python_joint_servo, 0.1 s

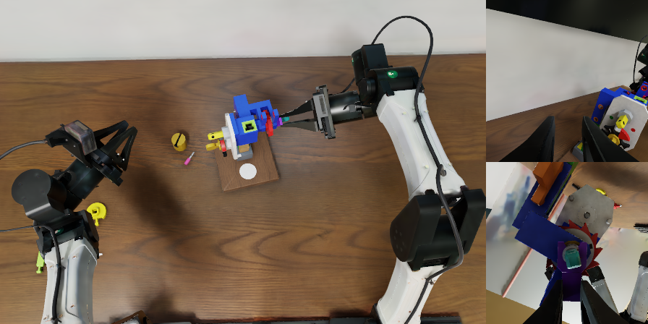R joints 5 119 111 -71 -71 69, 406 -55 272, -3 95 -32, -84 -19 -51, 14. L joints 22 74 38 40 61 -15, 370 246 315, 79 -62 3, -61 -77 18, 21. Camera 50 42 932, 38 -1 -93, -3 -100 0
right.servo_j([0.090, 2.071, 1.930, -1.247, -1.244, 1.196])
right.gripper.move(0.014)
left.servo_j([0.387, 1.295, 0.672, 0.698, 1.066, -0.255])
left.gripper.move(0.021)

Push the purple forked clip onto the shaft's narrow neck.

right.servo_j([0.090, 2.063, 1.918, -1.227, -1.236, 1.211])
right.gripper.move(0.039)
left.gripper.move(0.020)
